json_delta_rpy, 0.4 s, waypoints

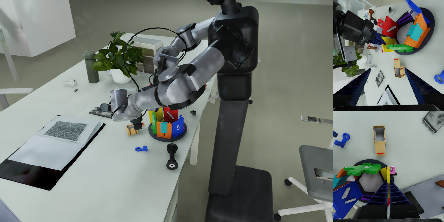R 346 81 91, 22 17 -96, 65 -76 1, 8. L 380 215 148, 1 -79 -61, -37 56 -74, 102. Camera -52 1177 834, 25 -80 -54, -96 -29 0

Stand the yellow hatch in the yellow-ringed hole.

{"right": {"position": {"x": -2.2, "y": -3.5, "z": 11.2}, "rotation": {"roll": -0.4, "pitch": 0.4, "yaw": -0.1}, "grip": 0.00}, "left": {"grip": 1.00}}
